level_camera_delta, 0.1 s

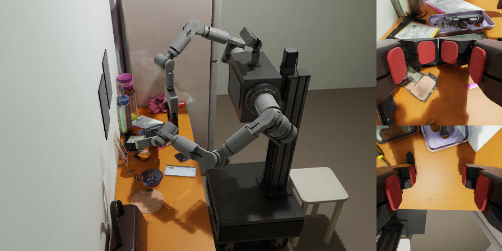R -98 1248 1818, 1 99 13, -24 -12 96, 106. L -254 1255 1663, -27 58 77, 95 3 31, 1. Camera 1273, 0 56 83, 100 0 0

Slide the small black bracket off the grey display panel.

R499497501500500500500 L501490499499500499499
